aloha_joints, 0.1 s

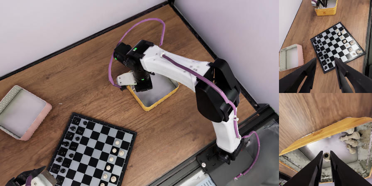R joints 19 125 100 -68 3 -51, 387 -179 49, -3 -7 -100, 94 -33 -1, 17. L joints 4 66 61 -65 35 77, 239 226 202, 31 -55 -77, -95 -26 -20, 43. Camera 152 -9 750, 29 -19 -94, -52 -86 2
[0.076, 1.151, 1.056, -1.140, 0.617, 1.351, 0.50, 0.335, 2.179, 1.748, -1.185, 0.057, -0.898, 0.19]

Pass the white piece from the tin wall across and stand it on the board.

[-0.090, 1.061, 0.977, -0.974, 0.448, 1.277, 0.51, 0.357, 2.159, 1.916, -1.417, 0.010, -0.777, 0.13]
